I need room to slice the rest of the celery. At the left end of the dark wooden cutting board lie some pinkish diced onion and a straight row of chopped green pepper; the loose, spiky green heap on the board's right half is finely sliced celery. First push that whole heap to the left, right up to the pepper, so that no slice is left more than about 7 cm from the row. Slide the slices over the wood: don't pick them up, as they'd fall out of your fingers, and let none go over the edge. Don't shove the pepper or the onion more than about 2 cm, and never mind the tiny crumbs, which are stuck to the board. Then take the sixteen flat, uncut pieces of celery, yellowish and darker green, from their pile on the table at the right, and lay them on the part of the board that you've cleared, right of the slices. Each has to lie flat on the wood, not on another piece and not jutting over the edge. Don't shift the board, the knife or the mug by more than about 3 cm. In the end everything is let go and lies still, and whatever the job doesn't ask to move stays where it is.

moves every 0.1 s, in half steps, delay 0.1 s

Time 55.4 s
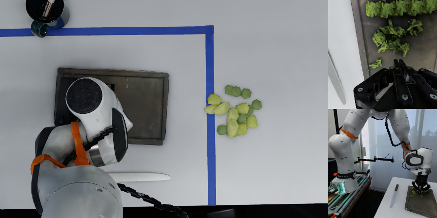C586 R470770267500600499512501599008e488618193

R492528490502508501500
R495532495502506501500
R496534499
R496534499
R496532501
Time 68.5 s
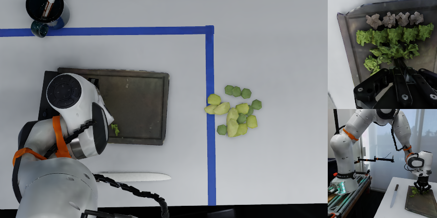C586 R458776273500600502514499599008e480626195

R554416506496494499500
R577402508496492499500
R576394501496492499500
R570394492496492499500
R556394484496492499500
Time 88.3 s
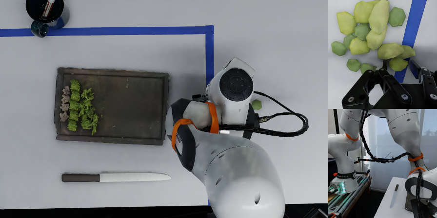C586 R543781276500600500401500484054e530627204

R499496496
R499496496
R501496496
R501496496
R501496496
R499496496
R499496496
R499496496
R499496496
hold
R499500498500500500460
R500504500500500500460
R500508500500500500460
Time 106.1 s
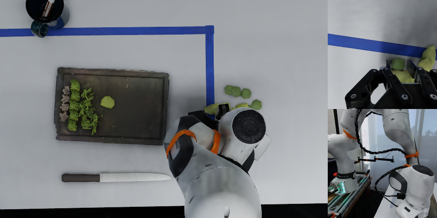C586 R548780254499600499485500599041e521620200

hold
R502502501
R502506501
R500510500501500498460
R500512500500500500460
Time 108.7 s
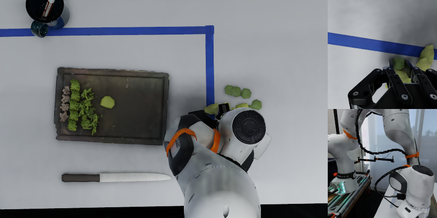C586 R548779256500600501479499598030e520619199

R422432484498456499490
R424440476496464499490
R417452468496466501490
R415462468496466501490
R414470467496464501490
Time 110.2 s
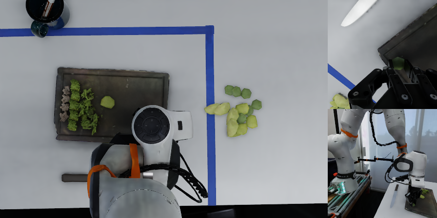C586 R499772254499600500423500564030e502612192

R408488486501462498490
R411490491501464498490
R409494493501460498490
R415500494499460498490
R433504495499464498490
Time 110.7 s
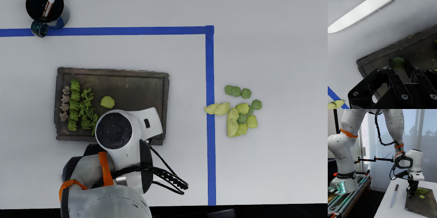C586 R481771253499600501410499544030e496612190

R446508494497464497490
R458510495497464497490
R464510497497466495490
R476508496497474495490
R481510495497472495490
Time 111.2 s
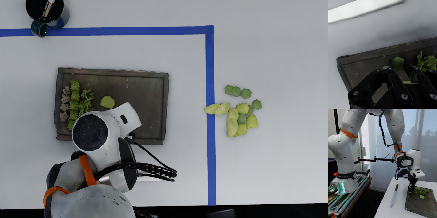C586 R470773253499600501403498522030e493614191

R485510494497468497490
R487512495497468497490
R491514496497476497490
R494514498499486498490
R498514499499492498490
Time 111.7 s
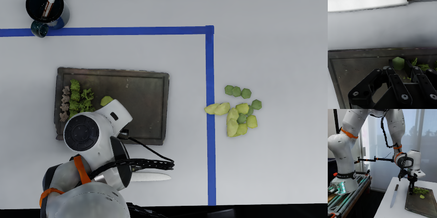C586 R467775252499600500400499508030e492616192

R502514501
R502510501
R502508501
R502504501
hold
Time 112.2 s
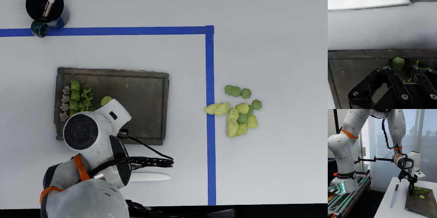C586 R466777252499600500400499506030e491617193

hold
hold
hold
hold
hold
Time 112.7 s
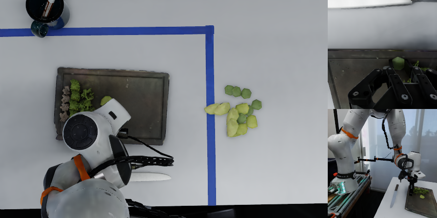C586 R466777252500600500400500504030e491618193

hold
hold
hold
hold
hold
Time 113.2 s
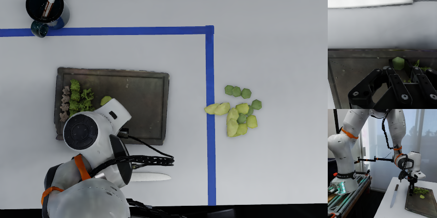C586 R467777252500600500400500505030e491618193

hold
hold
hold
R500500500500500500514
R500500500500500500505
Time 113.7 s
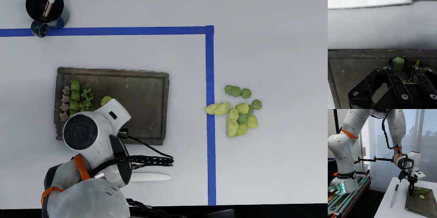C586 R467777252500600500400500505030e491618193

R500498500500500500506
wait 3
R500488500
R500478500
R516462502500508500500
R532446504500516500500
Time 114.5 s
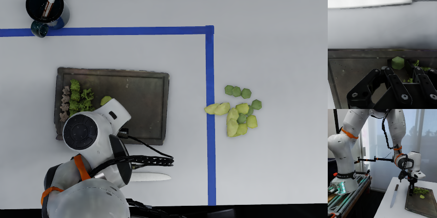C586 R466776252500600500400500505035e492617193

R561446506498522499506
R586450502496524499506
R584462495496520499500
R588472494496520499500
R589480492496518499500
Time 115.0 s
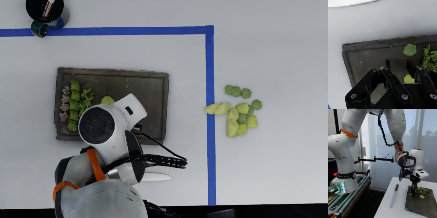C586 R477770257500600502401499517042e497614192

R594486496496518501500
R570486493496512501500
R573486496496512501500
R577486497496512501500
R587486498496514501500
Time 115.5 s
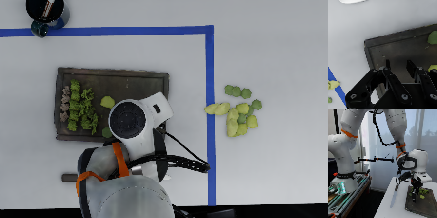C586 R492770259500600501404500528042e503613192

R569486495496510501500
R573486496496510501500
R575486499496510501500
R586486502498514501500
R566486501498510501500
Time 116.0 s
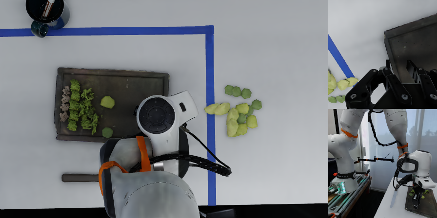C586 R506770261501600501407500536042e508613193

R571486504498510501500
R572486509497512503500
R584486512497514503500
R566488509495510503500
R570490510496510501500
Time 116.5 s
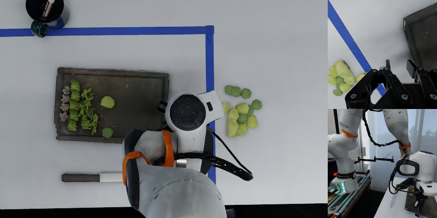C586 R521769263501600502410500544042e514613194

R572494510495510503500
R581496513495512503500
R565498511497510503500
R571502512497510503500
R573504513497512503500
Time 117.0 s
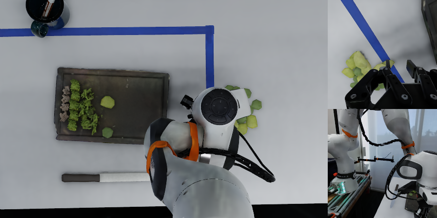C586 R535768265501600501414500552042e520613194

R583506515495514503500
R564506515495510503500
R568506516495510503500
R572506519497510503500
R584506520497512503500
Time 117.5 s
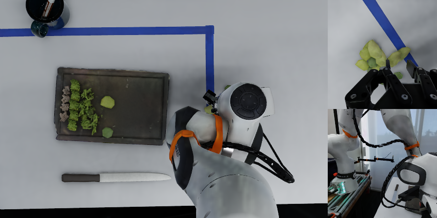C586 R548768267501600501419500559042e525615195

R564506515497508503500
R564506515497510503500
R558506515497512503500
R556504515497512503500
R546504514497510503500
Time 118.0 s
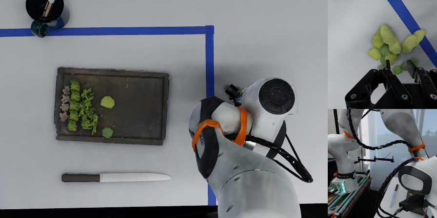C586 R562768269501600501425500566042e529618197

R540506513497510503500
R532506511497510503500
R527506509497510503500
R523504508497510503500
R521504508497510503500
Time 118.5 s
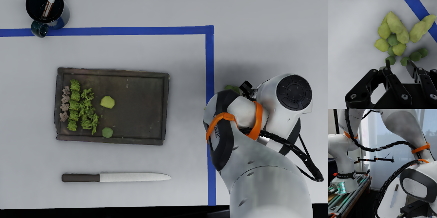C586 R569768271501600501429500570042e532620198

R513504507497508503500
R513504505497512503500
R513504505497514503500
R515504506497518503500
R511504505497514503500
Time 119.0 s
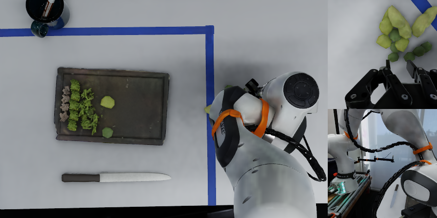C586 R573768272502600501434500575042e533621199

R505504505497510503500
R501504504497506503500
R497502503
R498502501
hold
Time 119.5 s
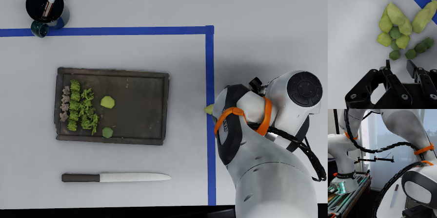C586 R574768272501600500437501577042e533621199

hold
hold
R497502503
hold
hold
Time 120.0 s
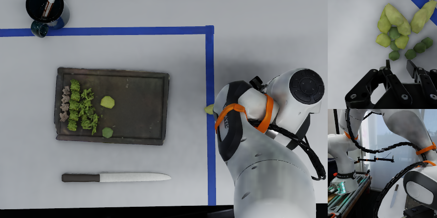C586 R574768272500600499438501578042e532622200

hold
hold
hold
hold
hold
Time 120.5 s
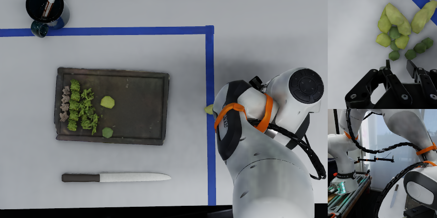C586 R574769272500600499437501578042e532622200

hold
R501516498
R501532496
R501532496
R502538501
R505536505
R504536507
R504530509
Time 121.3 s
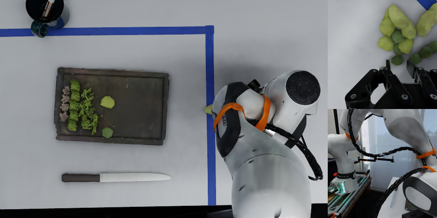C586 R574774270500600497437502578042e532625202

R504526509
R501524511506500502500
R501524511506500502500
R501522511506500502500
R501520511
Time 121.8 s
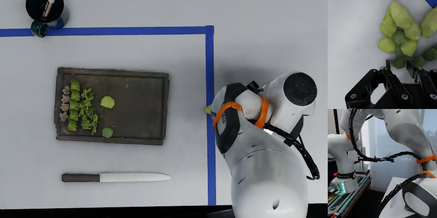C586 R574778270500600497437502578042e533628204

R501516513
R499512512
R499508512506500500500
R499506510506500500500
R500506508
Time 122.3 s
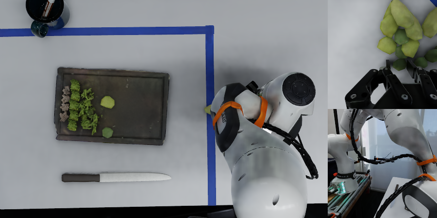C586 R574780271500600497437502577041e533629205

R500504508
R500504506
hold
hold
hold
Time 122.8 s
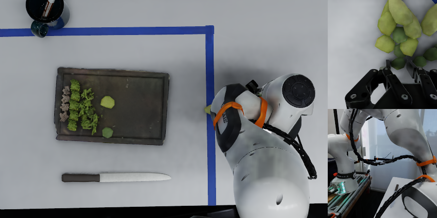C586 R574780272500600500437500578041e534630205

hold
R499500498500500500460
R499504498500500500460
R499508498500500500462
R499508496500500500471
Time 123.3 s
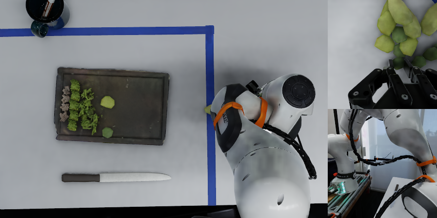C586 R574781272500600500437500578029e535630205

R499508496500500500471
R499510496498500499471
R499510496
R499510496
R499512496
R499512496
R500500500500500500490
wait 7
R500490500
R500480500
R500462500
R500444500
R500432500
R499422496
R481432485496492501490
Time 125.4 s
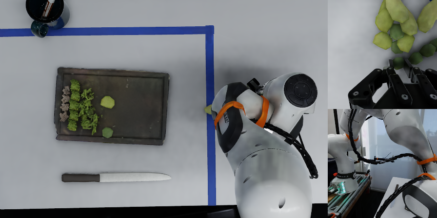C586 R574777274500600502437499578029e534628204

R465442474494482500490
R439456465494476498490
R415466461494474498490
R418470464496478499490
R414472467498480499490
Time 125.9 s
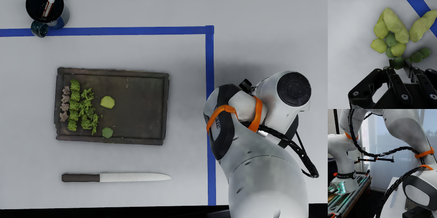C586 R567773272499600500429499571029e532623201

R414470465499480498490
R410470464501480498490
R433470470501484498490
R430470469501486498490
R428470469501484498490
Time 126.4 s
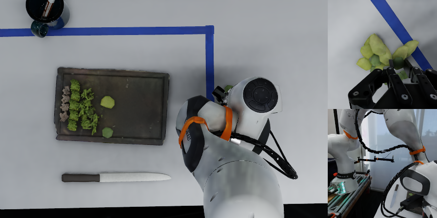C586 R551773269499600500422499562029e526620199

R416470466501482498490
R433470472501486498490
R429470471501486498490
R427470471501486498490
R415470468501484498490
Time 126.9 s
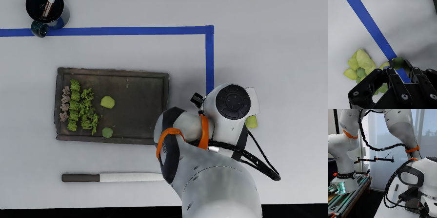C586 R538773266499600500416499554029e521617198

R435472473501488498490
R431472472501490498490
R429472471501488496490
R417472470501486496490
R434472475501490498490
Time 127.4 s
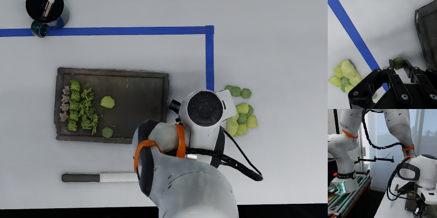C586 R524773262499600500410499545029e516615196

R430474474501490498490
R429474473501488498490
R421476471501486498490
R436476475501492498490
R432478474501490498490
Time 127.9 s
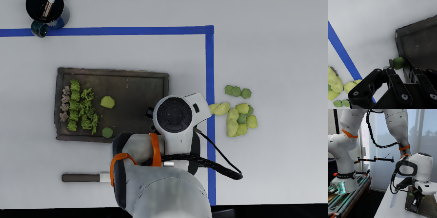C586 R509773259499600499407499536029e510614195

R430478475501488496490
R420480473501486496490
R438480477501492496490
R434482476502488499490
R436484477502486499490
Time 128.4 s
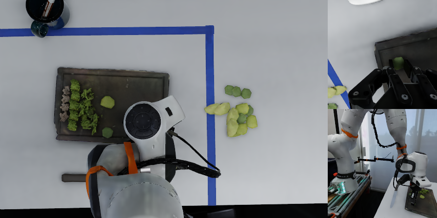C586 R495773256499600499404499527029e504614194

R442484478502486499490
R443488479501486498490
R451490481501486498490
R461492484501486496490
R476494488501490496490
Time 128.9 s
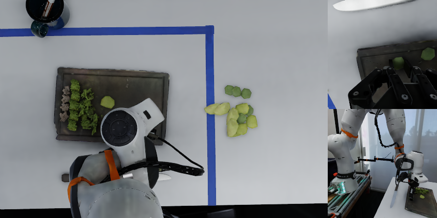C586 R484774253499600499401499516029e500614193

R482498491501488496490
R486502492501486496490
R487504495501484498490
R488506497501488498490
R492508500502492499490
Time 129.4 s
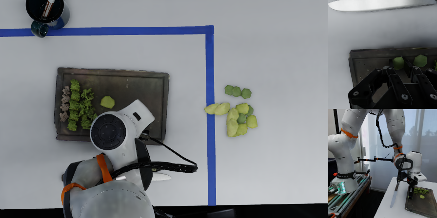C586 R479775251499600499400499508029e498615193

R496506501
R499506504
R499504504
R501502504
R500498506
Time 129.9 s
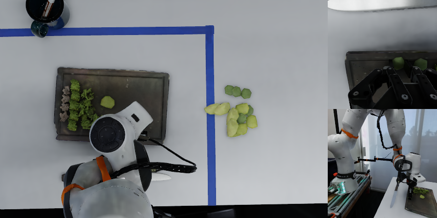C586 R479777250499600500400499506029e497616194

R500498506
R500498506
R500498506
R500498506
R500498506
R501498504
R501498504
R503498503
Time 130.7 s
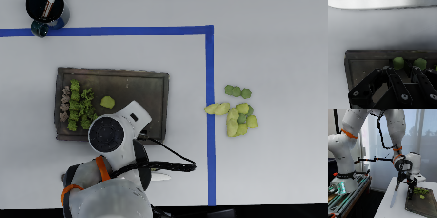C586 R478777251499600500400499504029e497616194

hold
hold
hold
hold
hold
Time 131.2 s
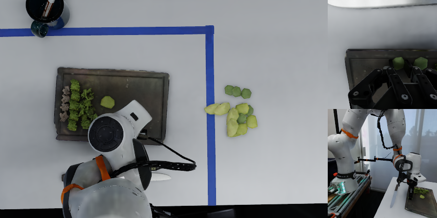C586 R479777251500600500400500505029e496616194

hold
hold
hold
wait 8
R501498498498500499514
R501498498498500499506
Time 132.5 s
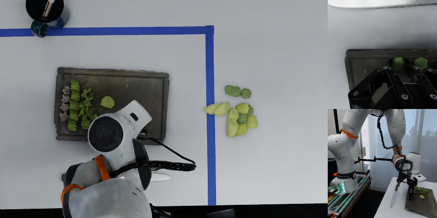C586 R479777251500600500400500505029e496616194

R499496498498500499506
R498496499
R498494501
R499494502
R499486502
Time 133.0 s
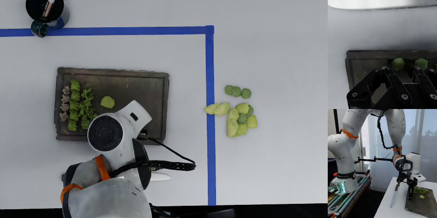C586 R479777251500600499400500505035e496616194

R500478500
R515462506502486501500
R529450510502472501500
R558454515500462500510
R584464518499458502510
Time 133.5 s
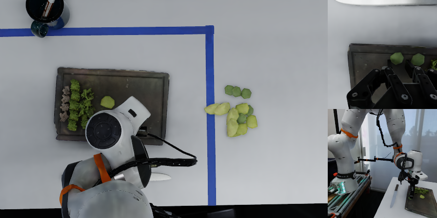C586 R480772253501600500400501498036e498614192

R581478515499464502508
R581490513499466504500
R579496514499466504500
R580500519499464504500
R558500515499472504500
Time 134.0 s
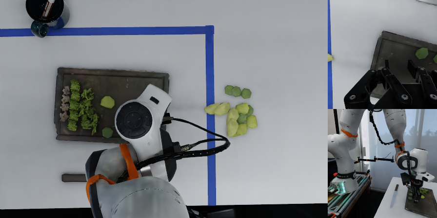C586 R496769258501600500403501477046e507611192

R558500522499472502500
R561500526499470502500
R572502533499468504500
R557504527499474504500
R563508529501474504500
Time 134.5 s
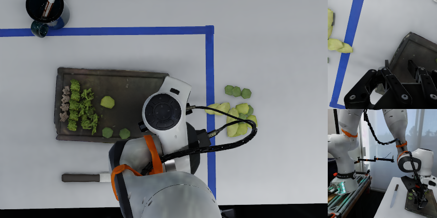C586 R510767262502600499408501462046e515612192

R564512531501470504500
R573514536501466504500
R556516531499474504500
R559518534499474504500
R561518537501470504500
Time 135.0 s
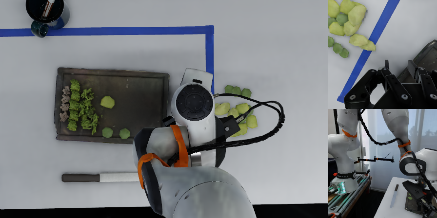C586 R524766266502600499414502448046e523612193

R570518541501466504500
R555520535501474504500
R561520537501474504500
R562520539500470506500
R572520542500466506500
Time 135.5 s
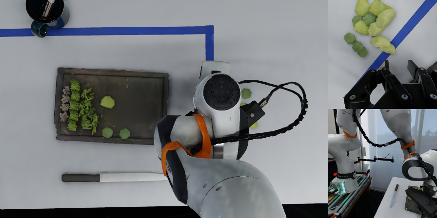C586 R536766270503600499423501436046e529615194

R557520536500474506500
R556520537501472504500
R551522536501470504500
R546520537501470504500
R537520532502476507500
